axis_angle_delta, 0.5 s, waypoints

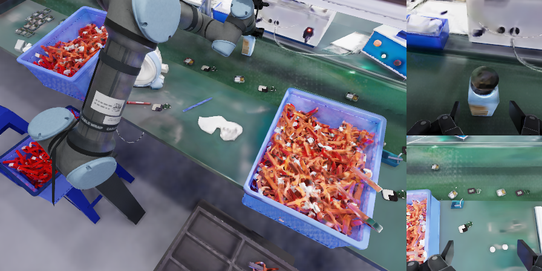R 373 -535 409, 46 0 -89, 2 -100 1, 88. L 833 259 126, 69 12 -71, 17 -99 -1, 71. Camera -88 -82 698, 48 30 -82, 54 -84 0

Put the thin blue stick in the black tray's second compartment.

left position: -17.6 1.2 -2.9; rotation: 0.27 0.75 -0.60 26.1; gripper: 7.2
